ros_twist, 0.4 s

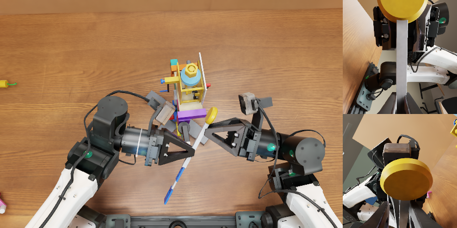R 194 -51 315, 17 98 13, 54 1 -84, 21. L 159 -6 289, -17 -98 -12, -52 -1 85, 8. Camera 21 36 913, 34 -1 -94, -2 -100 0

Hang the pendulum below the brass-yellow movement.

right_twist: {linear: {x: -0.015, y: -0.089, z: -0.002}, angular: {x: 0.02, y: -0.01, z: -0.08}}
right_gripper: {position: 0.021}
left_twist: {linear: {x: -0.032, y: 0.018, z: 0.028}, angular: {x: 0.03, y: 0.28, z: 0.07}}
left_gripper: {position: 0.000}
